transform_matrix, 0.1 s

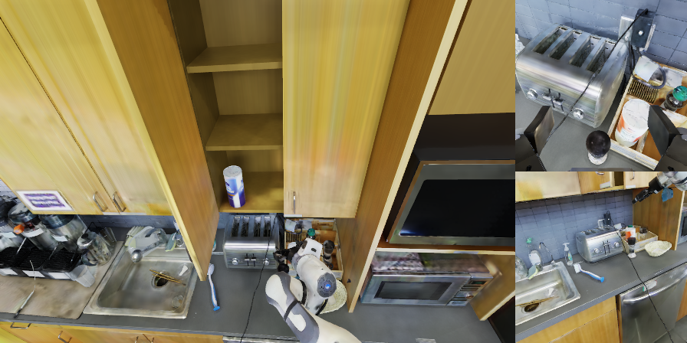R 635 15 386, 79 32 -53, 39 -92 3, 87. Camera -2 37 1286, 79 9 -61, 6 -100 -7
matrix: 0.478 0.393 0.785 0.635 0.229 -0.919 0.321 0.015 0.848 0.026 -0.530 0.386; gripper: 0.087

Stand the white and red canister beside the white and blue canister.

matrix: 0.463 0.409 0.786 0.630 0.205 -0.912 0.354 0.008 0.863 -0.003 -0.506 0.351
